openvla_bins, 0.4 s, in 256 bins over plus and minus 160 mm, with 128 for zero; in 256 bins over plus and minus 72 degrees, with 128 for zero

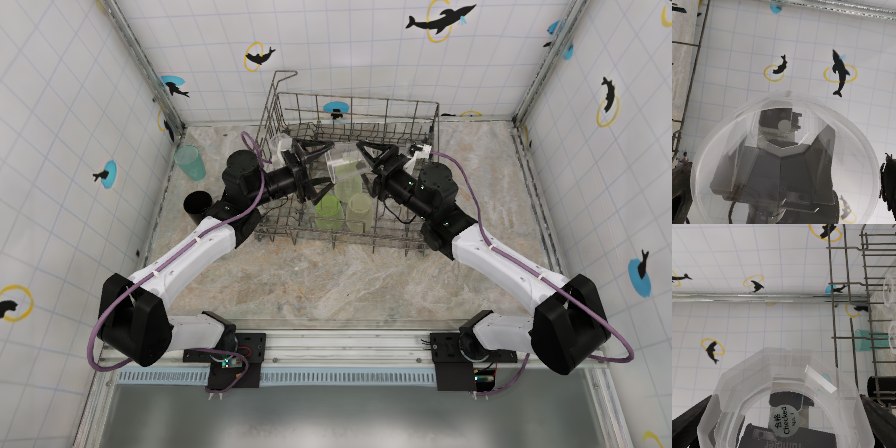R 56 -144 788, -71 -61 35, 3 47 88, 70. L -11 -127 779, 91 -38 19, -9 -61 -79, 95. Camera 954, -4 -49 -87

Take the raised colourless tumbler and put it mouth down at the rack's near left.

126 127 125 130 128 126 76 105 144 126 126 128 133 255
